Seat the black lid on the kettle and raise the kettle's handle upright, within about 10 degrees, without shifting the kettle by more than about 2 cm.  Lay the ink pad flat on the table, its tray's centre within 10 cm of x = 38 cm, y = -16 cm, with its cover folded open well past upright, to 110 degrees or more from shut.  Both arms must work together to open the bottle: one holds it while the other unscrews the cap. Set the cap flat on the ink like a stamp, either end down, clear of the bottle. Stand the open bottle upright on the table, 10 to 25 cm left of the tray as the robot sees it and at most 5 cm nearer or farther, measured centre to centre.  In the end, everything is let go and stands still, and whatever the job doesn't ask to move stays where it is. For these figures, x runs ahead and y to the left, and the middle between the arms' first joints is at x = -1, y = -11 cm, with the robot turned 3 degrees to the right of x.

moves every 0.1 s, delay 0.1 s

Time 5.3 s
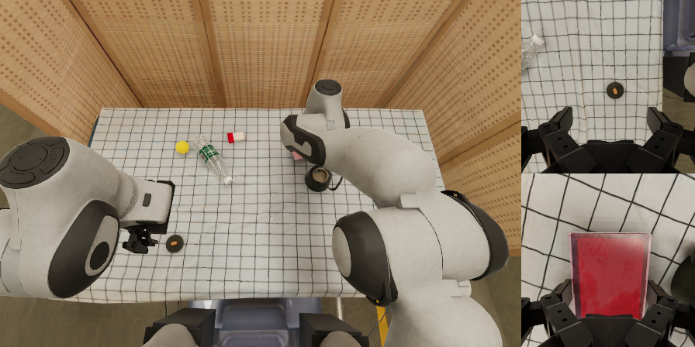C568 R541706364500600500531500405080e550587260 L437643279501600499495499400085e429559162

R500474497
R500495498
R500505499
hold
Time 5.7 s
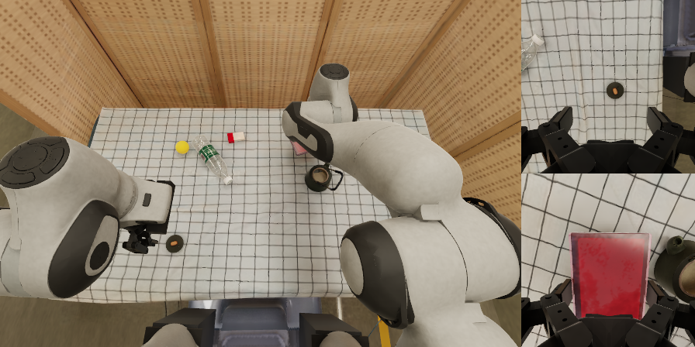C568 R541696363500600499531499405080e550582256 L437643279501600499495499400085e429559162

R500495501
R500497499
hold
hold
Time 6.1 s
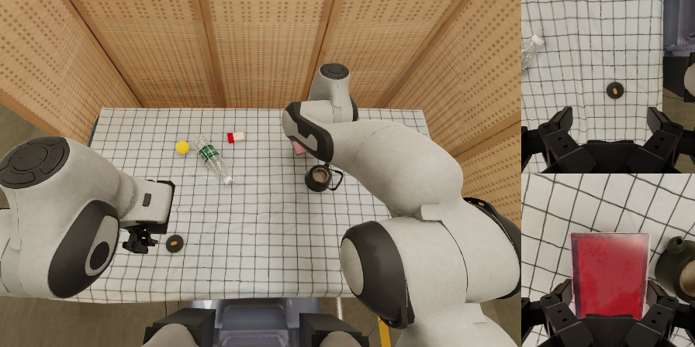C568 R541696364500600500531500405080e550581256 L437643279501600499495499400085e429559162

hold
hold
R494500487500502500490
R488500473500504500490
R485500463500504500490
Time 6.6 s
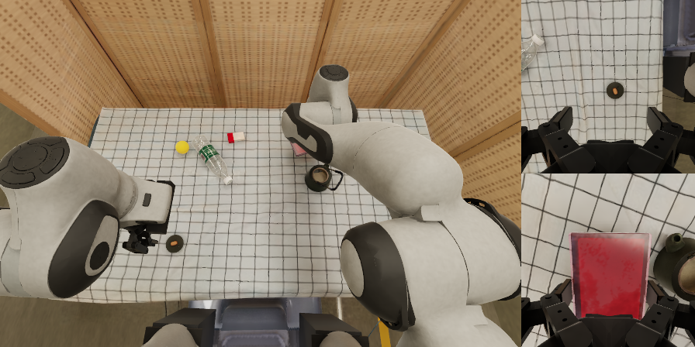C568 R540696361500600499530499405080e550580255 L437643279501600499495499400085e429559162

R486499464501504500490
R489500467501504500490
R488500467500504500490
R486499466500504500490
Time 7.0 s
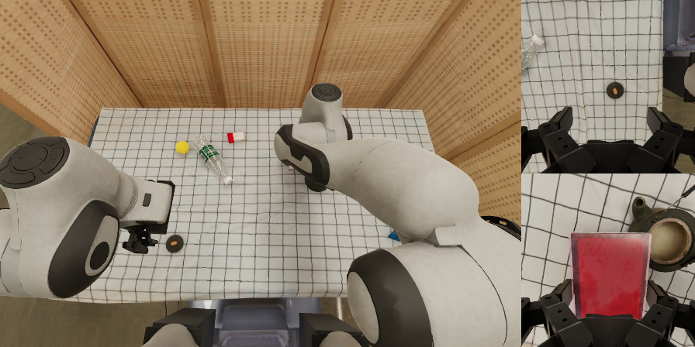C568 R534696346500600500524500403080e548572246 L437643279501600499495499400085e429559162

R487499467500505500490
R488499467501505500490
R487500466501504500490
R486499466501504500490
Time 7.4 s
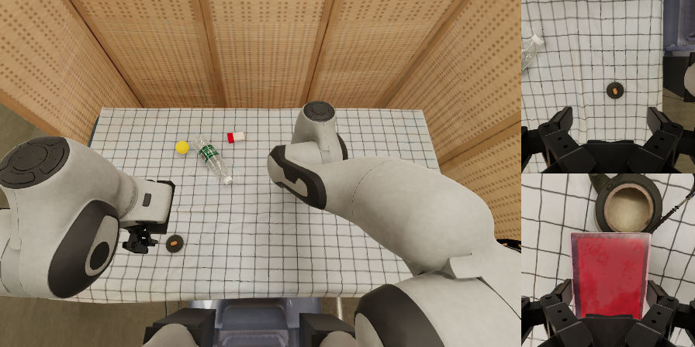C568 R528696333500600500518500402080e546565238 L437643279501600499495499400085e429559162

R487500466500504499490
R487500467500504499490
R487500467500504500490
R487500467500504500490
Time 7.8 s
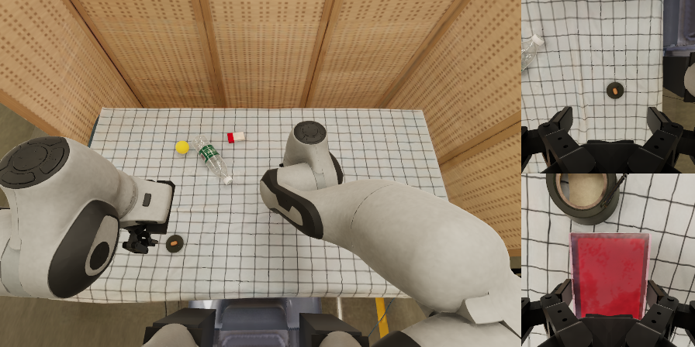C568 R522696319500600499512499401080e545561230 L437643279501600499495499400085e429559162

R487502467500504500490
R486504467501503500490
R486506467501503500490
R488510468501503500490
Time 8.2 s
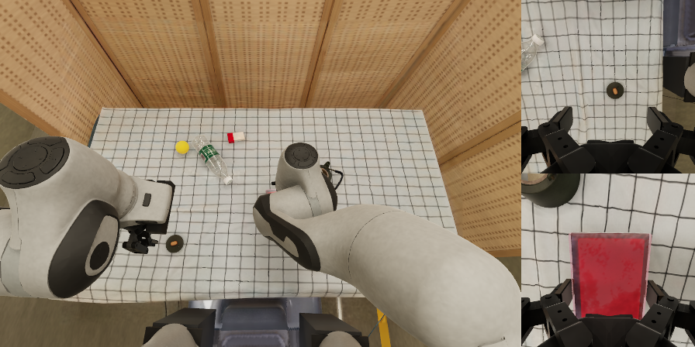C568 R517697306500600500506500400080e545558224 L437643279501600499495499400085e429559162

R489513470500503499490
R489515471500503499490
R490518477
R493519485501501500490
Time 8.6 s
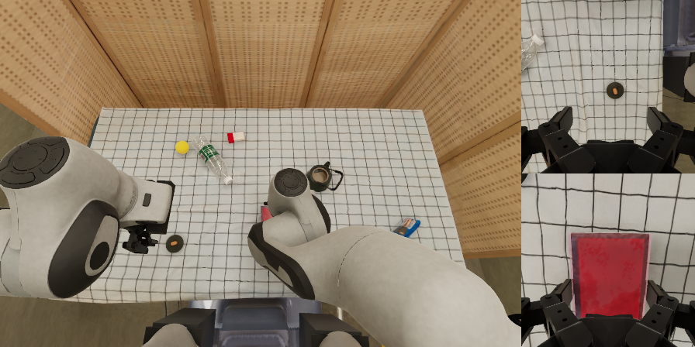C568 R512703293501600499502499400080e544557221 L437643279501600499495499400085e429559162

R496519491
R497512495
R497509498
R499509500
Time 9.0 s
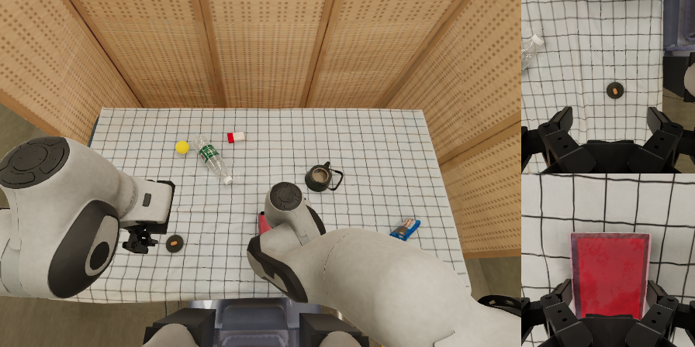C568 R510709290501600500501500400080e541559225 L437643279501600499495499400085e429559162

R500512500
R500510501
R499507501
R499506500
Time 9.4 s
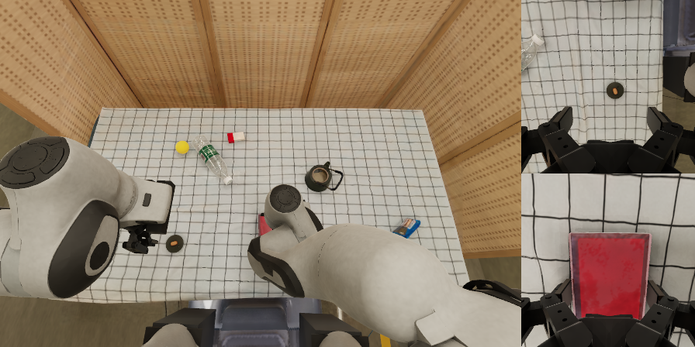C568 R510713290501600500501500400080e540560228 L437643279501600499495499400085e429559162

R499505500
R500504500
R500503501
R499504500
